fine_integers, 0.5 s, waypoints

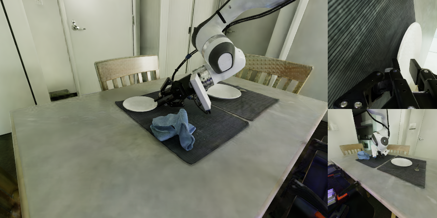R 672 112 30, 52 66 -54, 33 43 84, 22. Camera 214 506 320, 65 -60 -47, -66 -75 6
67156,11194,2995,8087,23808,12943,2235

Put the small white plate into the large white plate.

67968,11077,2223,8400,23757,12865,1970
